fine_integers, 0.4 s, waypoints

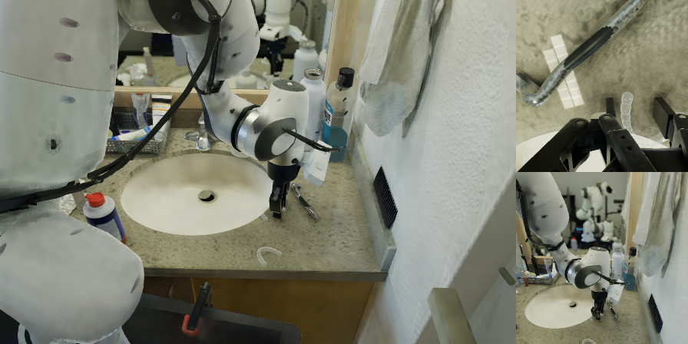R 490 -205 12, -1 0 -100, -100 8 1, 41. Camera -206 -287 714, 75 15 -64, 21 -98 1
48999,-20505,1172,21300,-22998,-198,4114

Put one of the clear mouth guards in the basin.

49026,-20514,1205,21300,-22998,-198,94
